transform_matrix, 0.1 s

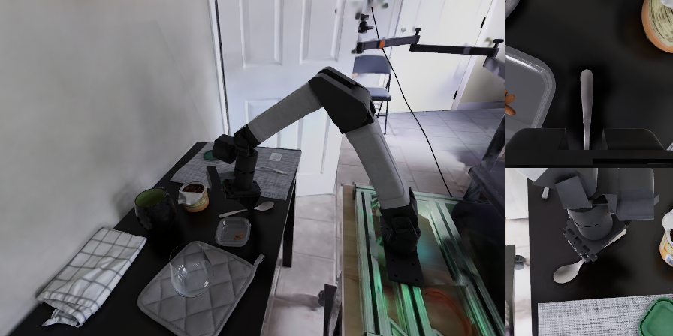R 396 -62 18, 19 13 -97, 57 -82 0, 6. Camera 189 495 544, 28 -79 -54, -95 -30 -5
matrix: 0.802 0.565 0.193 0.396 0.551 -0.825 0.128 -0.062 0.232 0.004 -0.973 0.018; gripper: 0.006

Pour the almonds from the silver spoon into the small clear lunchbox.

matrix: 0.798 0.587 0.137 0.383 0.577 -0.810 0.107 -0.066 0.173 -0.006 -0.985 0.014; gripper: 0.000
